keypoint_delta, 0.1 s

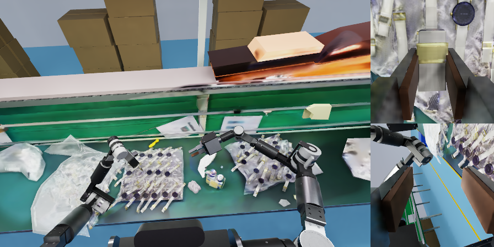R 20 877 579, -90 32 -30, 32 95 6, 36. L -339 1007 591, 13 98 13, 71 0 -70, 17. Camera 1146, -2 73 68, 100 2 0

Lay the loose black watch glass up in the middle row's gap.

R499501505500505506499496497 L497506497495499504503499495
